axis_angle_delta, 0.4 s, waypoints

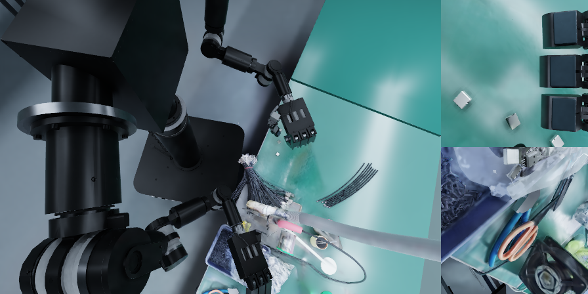R 376 -495 51, -30 -45 -84, 9 86 -50, 110, tips -112 -43 143, -155 -167 132, -131 -189 131, -105 -208 124. L 463 57 68, 0 12 -99, 92 -38 -5, 23, tips -112 69 128, -96 96 125, -73 116 125, -50 133 117. Base. Camera 254 -320 920, -6 31 -95, 98 19 0

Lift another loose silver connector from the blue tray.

right position: -0.5 0.1 -0.1; rotation: 0.43 -0.29 0.86 0.3; gripper: 11.0; thumb: -0.1 0.0 0.0; middle: 0.0 0.0 0.0
left position: 0.0 0.0 0.0; gripper: 2.2; thumb: 0.0 0.0 0.0; index: 0.0 0.0 0.0; middle: 0.0 0.0 0.0; ring: 0.0 0.0 0.0
